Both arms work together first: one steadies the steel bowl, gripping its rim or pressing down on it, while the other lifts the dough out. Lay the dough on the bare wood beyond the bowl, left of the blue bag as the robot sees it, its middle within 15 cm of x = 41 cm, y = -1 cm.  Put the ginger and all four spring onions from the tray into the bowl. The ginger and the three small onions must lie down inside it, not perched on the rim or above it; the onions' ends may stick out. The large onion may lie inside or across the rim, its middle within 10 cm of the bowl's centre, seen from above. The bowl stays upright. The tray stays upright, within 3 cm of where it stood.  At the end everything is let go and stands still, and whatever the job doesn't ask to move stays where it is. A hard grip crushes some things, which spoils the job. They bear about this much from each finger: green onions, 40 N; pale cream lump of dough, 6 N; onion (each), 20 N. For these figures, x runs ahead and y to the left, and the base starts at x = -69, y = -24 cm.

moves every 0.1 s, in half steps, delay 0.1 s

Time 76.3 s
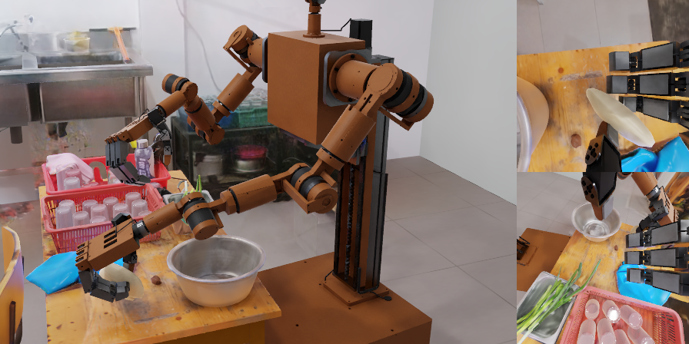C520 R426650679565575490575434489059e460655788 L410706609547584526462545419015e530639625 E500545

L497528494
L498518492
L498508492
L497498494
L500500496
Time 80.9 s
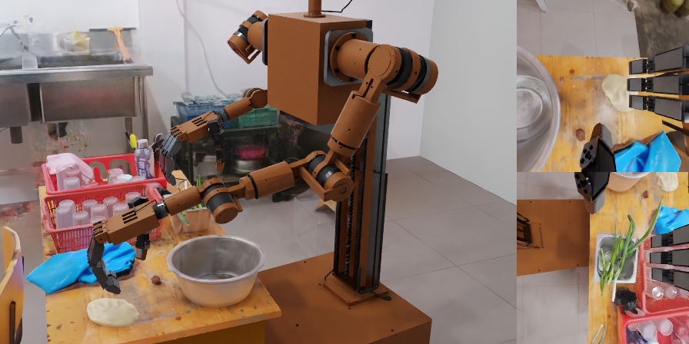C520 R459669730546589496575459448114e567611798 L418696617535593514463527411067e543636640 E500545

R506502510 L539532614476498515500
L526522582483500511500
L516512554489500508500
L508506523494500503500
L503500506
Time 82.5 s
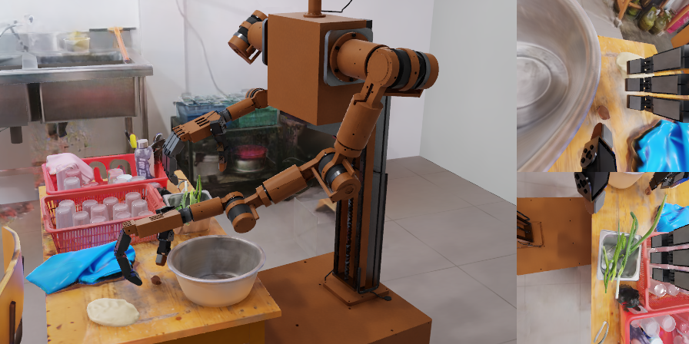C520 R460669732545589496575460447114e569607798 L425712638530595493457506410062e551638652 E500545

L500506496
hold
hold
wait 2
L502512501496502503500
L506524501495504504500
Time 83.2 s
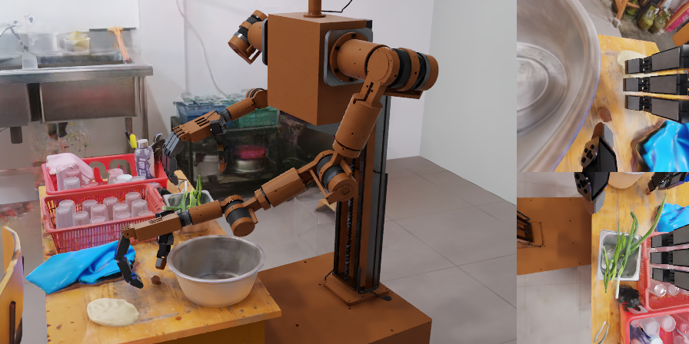C520 R460669732545589496575460447114e569607798 L425715637529595491455505411057e549638648 E500545

L507528499494504506496
L507530499494502506500
L501520498496500503495
L498512499497500501494
L500508500500502500494
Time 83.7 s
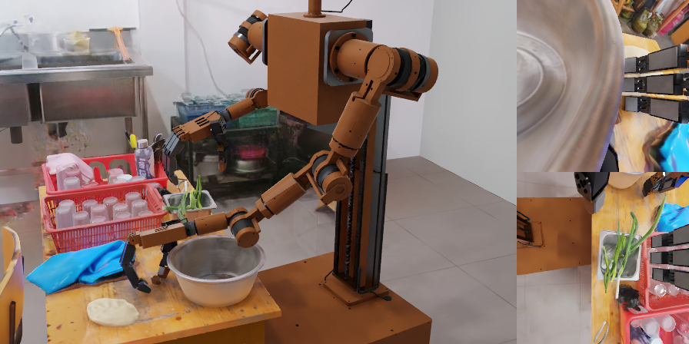C520 R460669732545589496575460447114e569607798 L426721637526596486453500411045e546637644 E500545

L498504499500500500492
L500502500500500500489
L499500502500500500486
L499500502500500500490e495496488
L500498500500500500489e498498487
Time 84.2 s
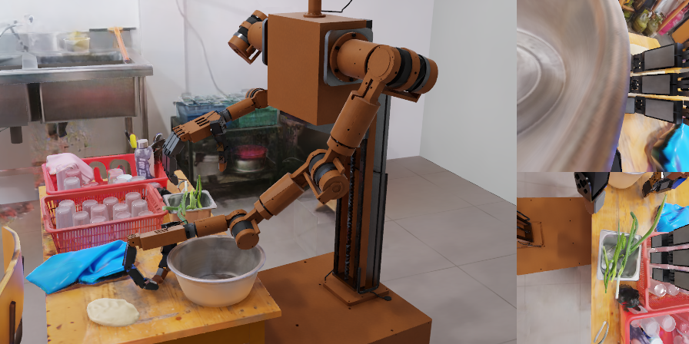C520 R460669732545589496575460447114e569607798 L426723638526596487453501412017e545636643 E500545

L498492499
L496488498
L492464502
L488440505
L495420509
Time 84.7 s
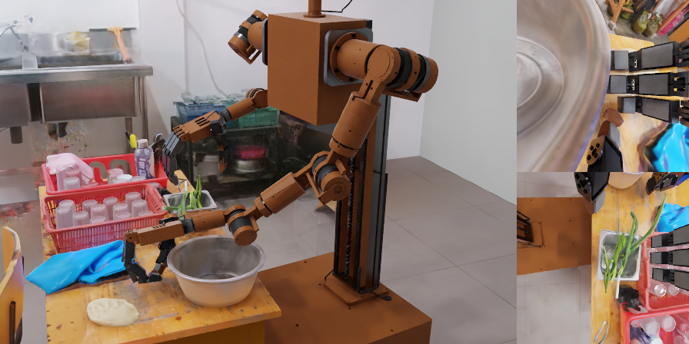C520 R460669732545589496575460447114e569607798 L424715636526595486454500411011e549638646 E500545

L494396508
L498390512
L497390514
L496428516e510494532
L496466516e504498509
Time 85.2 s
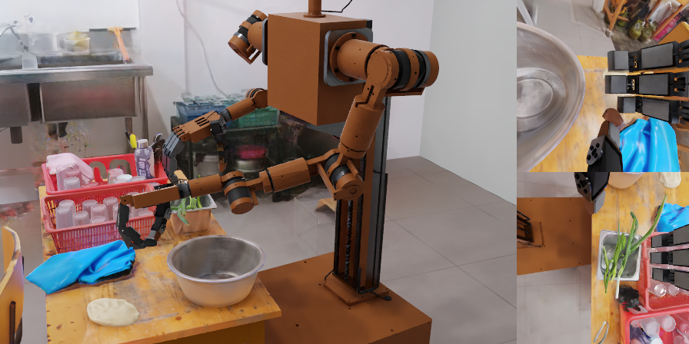C520 R460669732545589496575460447114e569607798 L423690636526595485454499411012e557639656 E500545

L497488519
L497494514
L495494513
L495496513
L495496513
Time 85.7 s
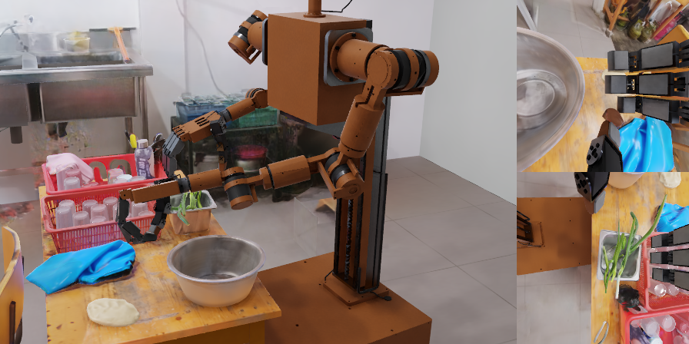C520 R460669732545589496575460447114e569607798 L423688637527595486454500411012e557639657 E500545

L495496513
L498498508
L498498504
hold
hold
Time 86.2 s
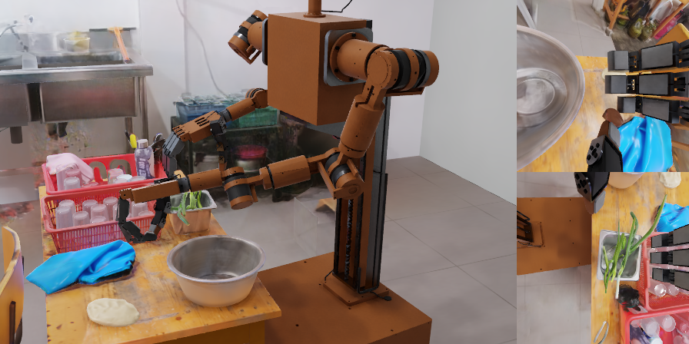C520 R460669732545589496575460447114e569607798 L423687638526596487454501411012e560640657 E500545

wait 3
L540496494499502502500
L577490487501504503500
L610494481502506501500
L628496480502506501500
L633496475501504503500
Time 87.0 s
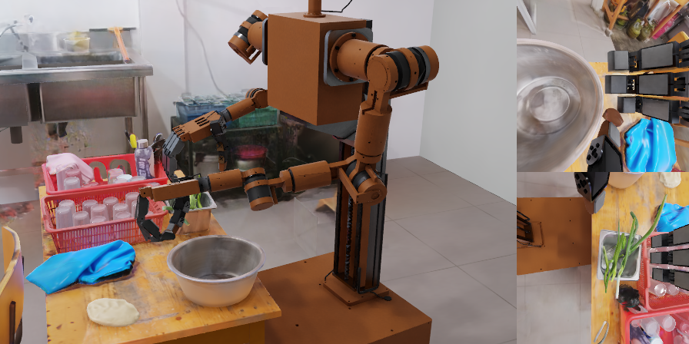C520 R460669732545589496575460447114e569607798 L440685634524596487451500413012e575645656 E500545

L630498481502506501500
L605498486
L581500493502504501500
L554528497
L532554499
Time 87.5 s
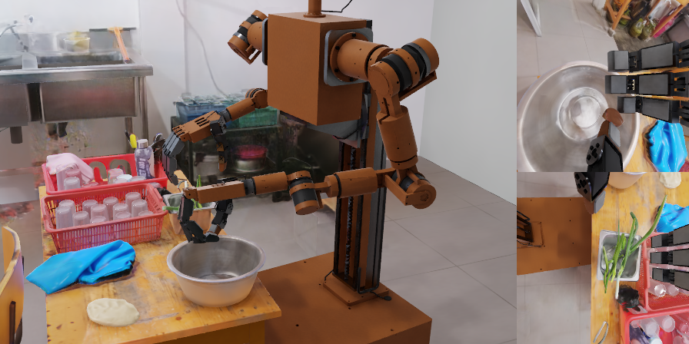C520 R460669732545589496575460448114e569607798 L469686630521597487448500415012e603648646 E500545

L524592502
L522620501
L516616495
L513608498
L505564496e473500461
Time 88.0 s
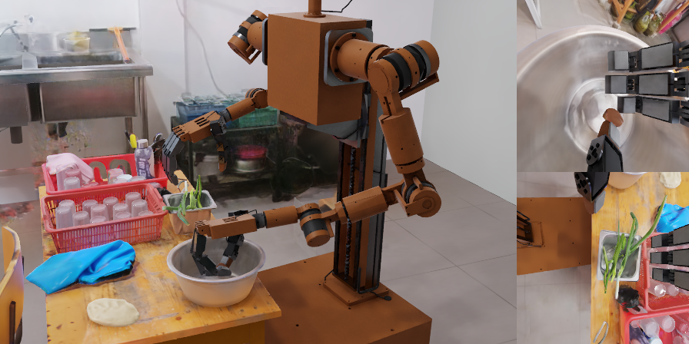C520 R460669732545589496575460448114e569607798 L474712631522597488448502415012e606649630 E500545

L501526498e485500478
L499506502500500500527
L498500499500500500527
L500498500500500500506
hold
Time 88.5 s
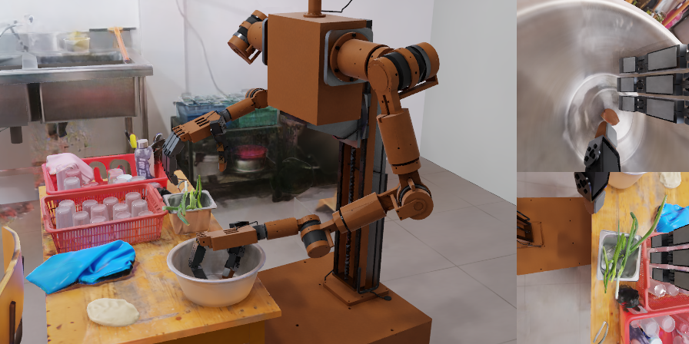C520 R460669732545589496575460448114e569607798 L474719631522597487448501415038e603649626 E500545

hold
hold
hold
L500490500500500500506
L500482500500500500506
L500434500
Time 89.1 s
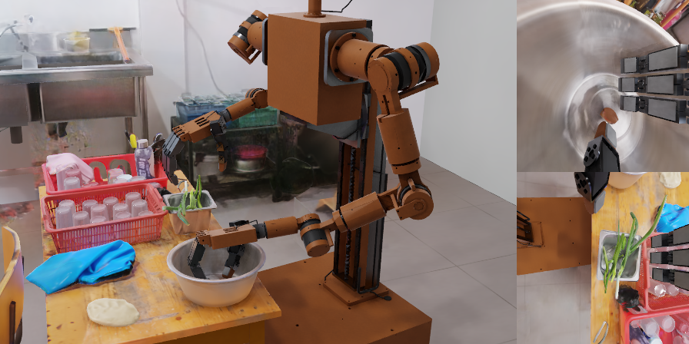C520 R460669732545589496575460448114e569607798 L474717631522597487447501415043e604649627 E500545

L500390500
L501368503
L501360503
L507388499
L508416489
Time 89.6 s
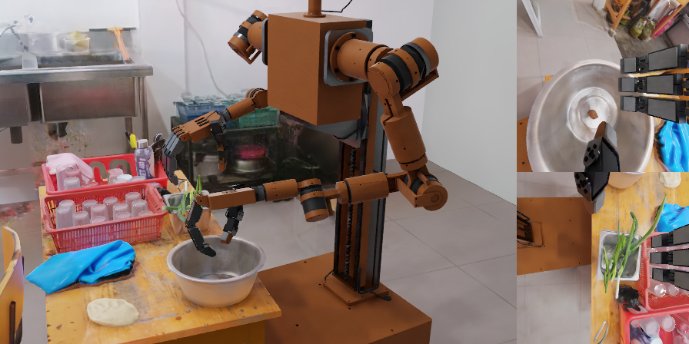C520 R460669732545589496575460447114e569607798 L474686631521597486447500415043e611647642 E500545

L527432442500506500500
L546440400500510500500
L562446363498512499500e547482373
L570448343500514500500e568454312
R498496499 L567450343502514501500
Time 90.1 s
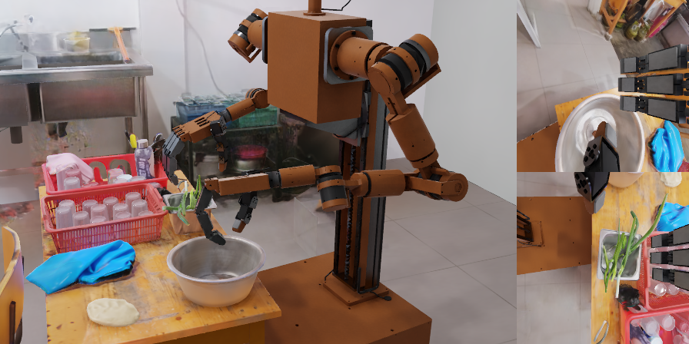C520 R460669732546589497575460447114e569606799 L486668601520597485440500420043e619643630 E500545

L565458349500514500500
R500506500 L549472390501512498500
R500506500 L534480427504508500500e508490481
R500506500 L516492466e497504505
L504498493
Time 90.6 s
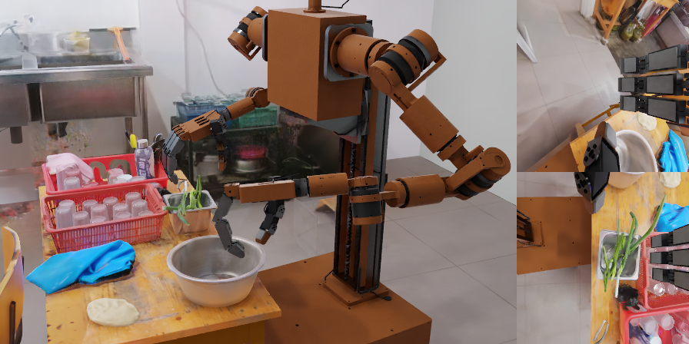C520 R460669732545589497575460447114e569605799 L498661575519597483434500425043e629633601 E500545

hold
hold
hold
R496500512507484513495
R491502525516466525495
R488508535523450533492
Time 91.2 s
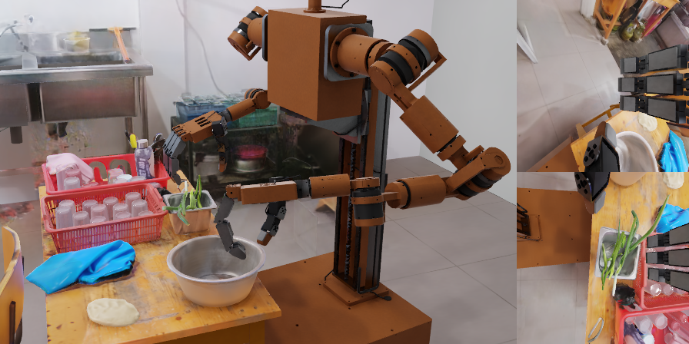C520 R460670734540592504581467452108e564609808 L498661574519597483434500425043e629633602 E500545

R485510542528442537492
R484516546528442537492
R485516542524446536492
R485524544523450533492
R485532542522454530492
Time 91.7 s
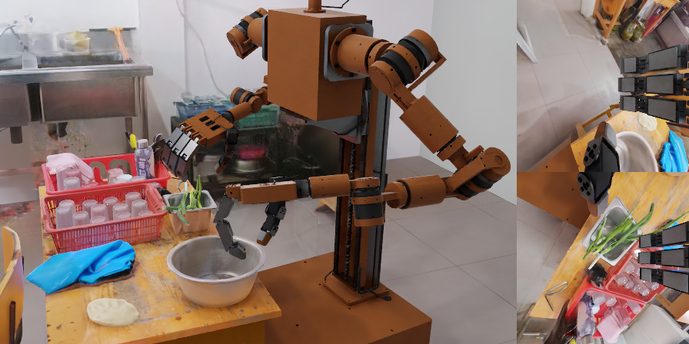C520 R455674745493593536600507500074e532623854 L498662574519597484434500425043e629633602 E500545

R485544544522454530492
R484548543521454529492
R485546537518462526492
R485542533516468522492
R492524519510480512492
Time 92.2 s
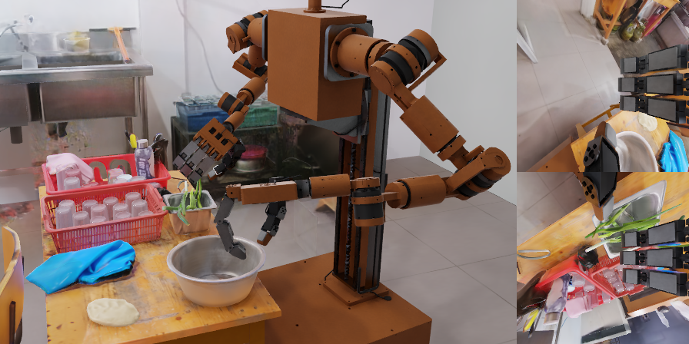C520 R452685755459581543590525537056e507617873 L498662574519597484434500425043e629633602 E500545

R495508509503492506492
R498502504501498503496
R500500500500500500492
R500500500500500500508
R500500500500500500492
